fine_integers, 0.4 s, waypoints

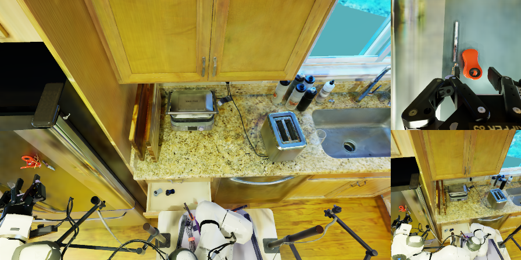R 682 -101 636, 20 -95 -26, 97 22 -5, 47. Camera 126 175 1414, -1 -51 -86, -100 3 0
68242,-10083,63585,11893,15430,-9727,4689

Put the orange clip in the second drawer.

69788,-16118,62151,11534,16172,-10543,4643
